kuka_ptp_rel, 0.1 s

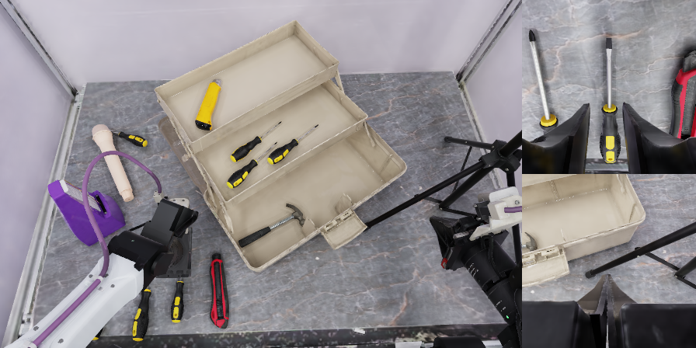R joints 0 28 40 -31 -12 -4, 229 -265 246, 92 22 -31, 23 -97 0, 0. L joints -24 75 43 -41 -9 -21, 213 224 51, 31 3 -95, -3 -100 -4, 27. Camera 28 37 842, 45 0 -89, -3 -100 -1

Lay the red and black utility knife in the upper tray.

L: PTP_REL {A1 -4.71, A2 -2.94, A3 -1.60, A4 -0.03, A5 -3.28, A6 -4.90}
L: GRIP(38.6)
